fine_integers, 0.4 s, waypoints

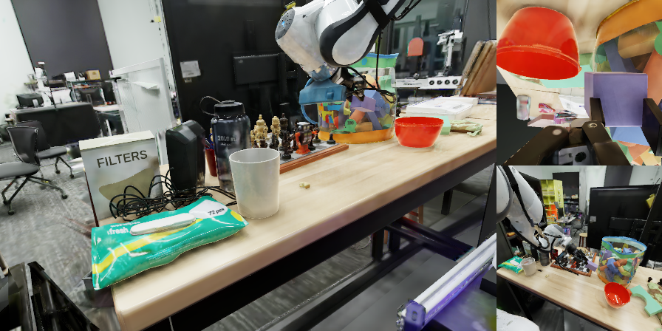R 471 -111 177, 3 -82 -57, 99 10 -9, 32. Camera -64 609 271, 81 -49 -32, -54 -84 -8
47064,-11068,17746,15217,17677,-8978,3208

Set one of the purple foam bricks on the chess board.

44507,-9919,9602,14285,16613,-8689,20
